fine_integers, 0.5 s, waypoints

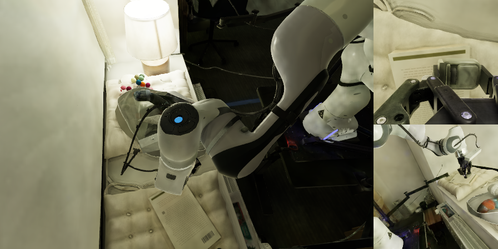R 650 253 142, 4 4 -100, -90 -43 -5, 53. Camera 632 432 756, -3 -55 -84, -100 5 0
65009,25326,14176,-26100,16524,-242,5259

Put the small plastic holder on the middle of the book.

63903,35150,11415,-24817,17408,-1085,1258
